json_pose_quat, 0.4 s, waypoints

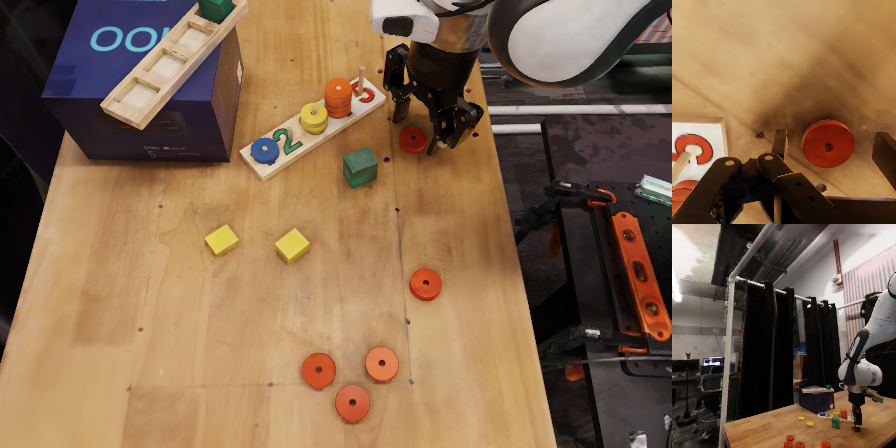R 458 -89 16, 5 5 -100, -70 71 0, 60. Camera 530 328 552, 4 -45 -89, -100 -9 0
{"arm": {"position": [0.458, -0.089, 0.016], "rotation": [0.036, -0.378, 0.925, 0.015], "gripper": 0.060}}

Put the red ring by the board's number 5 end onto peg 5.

{"arm": {"position": [0.460, -0.087, 0.014], "rotation": [0.039, -0.382, 0.923, 0.016], "gripper": 0.052}}
